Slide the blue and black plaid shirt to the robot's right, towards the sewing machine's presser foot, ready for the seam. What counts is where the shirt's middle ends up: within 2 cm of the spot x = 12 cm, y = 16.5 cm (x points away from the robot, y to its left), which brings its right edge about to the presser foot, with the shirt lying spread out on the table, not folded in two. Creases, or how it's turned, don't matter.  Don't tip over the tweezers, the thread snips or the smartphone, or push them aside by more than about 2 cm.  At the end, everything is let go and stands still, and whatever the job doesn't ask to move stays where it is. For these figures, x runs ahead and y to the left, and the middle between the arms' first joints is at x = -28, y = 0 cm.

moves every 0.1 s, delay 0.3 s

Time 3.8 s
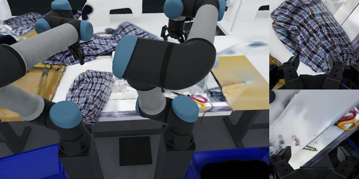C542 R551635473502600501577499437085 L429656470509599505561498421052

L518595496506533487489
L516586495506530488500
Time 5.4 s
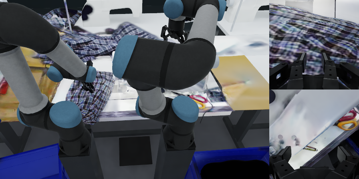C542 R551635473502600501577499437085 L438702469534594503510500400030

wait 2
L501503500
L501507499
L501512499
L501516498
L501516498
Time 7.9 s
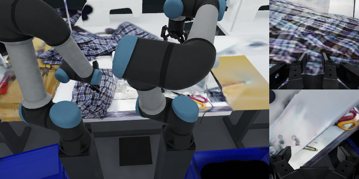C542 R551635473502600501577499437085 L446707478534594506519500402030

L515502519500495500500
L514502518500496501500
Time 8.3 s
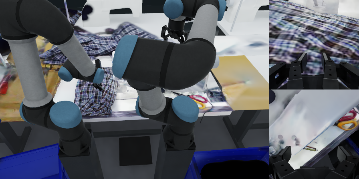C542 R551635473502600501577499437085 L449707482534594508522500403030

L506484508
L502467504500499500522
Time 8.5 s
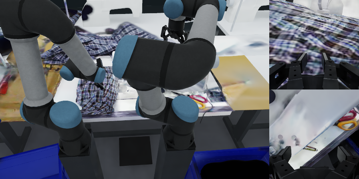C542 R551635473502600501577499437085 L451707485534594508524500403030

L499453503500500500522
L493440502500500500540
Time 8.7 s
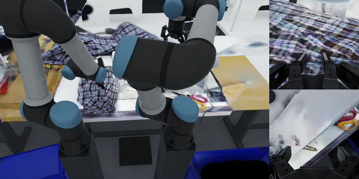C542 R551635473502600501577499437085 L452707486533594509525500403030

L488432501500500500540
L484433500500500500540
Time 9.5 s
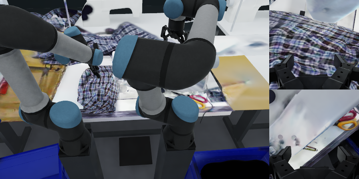C542 R551635473502600501577499437085 L447682486533594508526499403083

L499495501
L500500500
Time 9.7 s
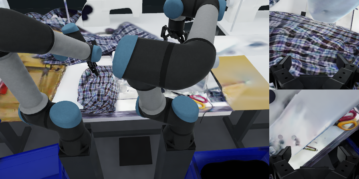C542 R551635473502600501577499437085 L446679486533594508526499403085

L500500500
hold
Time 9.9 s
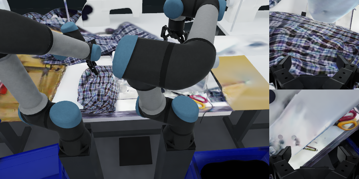C542 R551635473502600501577499437085 L445678486533594508526500403085

hold
hold
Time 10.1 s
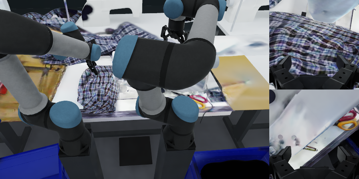C542 R551635473502600501577499437085 L445678486533594508526500403085

hold
hold
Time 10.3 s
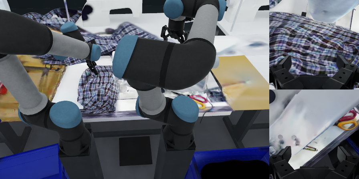C542 R551635473502600501577499437085 L445678486533594509526500403085

hold
hold
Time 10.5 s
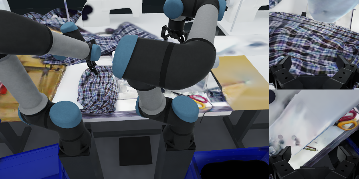C542 R551635473502600501577499437085 L445678486533594509526500403085

hold
hold
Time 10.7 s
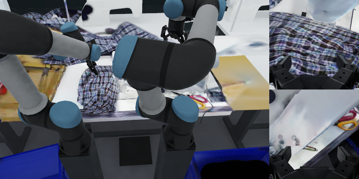C542 R551635473502600501577499437085 L445678486533594509526500403085

hold
hold
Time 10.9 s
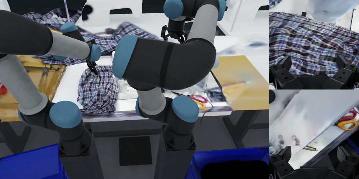C542 R551635473502600501577499437085 L445678486533594509526500403085

hold
hold
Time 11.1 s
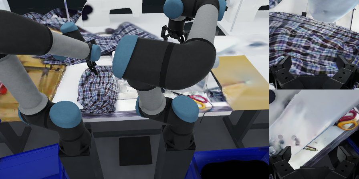C542 R551635473502600501577499437085 L445678486533594509526500403085

done
